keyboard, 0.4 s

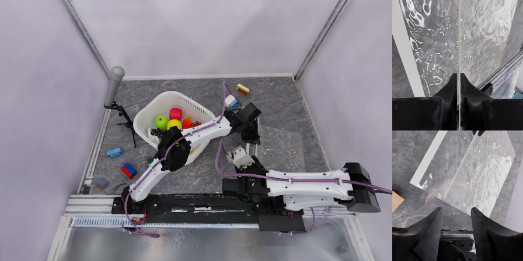R 223 728 232, 23 63 74, 75 -60 27, 37. L 260 773 376, 64 76 11, 77 -62 -17, 2. Camera 853, -3 87 50, 100 3 0

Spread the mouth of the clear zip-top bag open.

R> a5 f26 w3 i4 q1 l5 x1 L> d7 r13 s9 q10 j3 x2
